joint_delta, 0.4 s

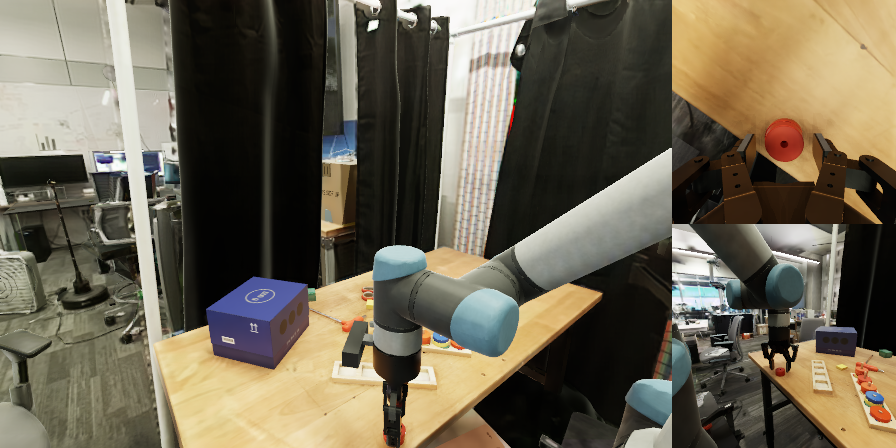R joints -183 -99 143 -135 -90 -34, 320 120 33, 0 0 -100, 52 -85 0, 51. Camera 57 491 496, 71 -66 -25, -69 -72 -2

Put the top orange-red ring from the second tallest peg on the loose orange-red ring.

R501445463593499501534
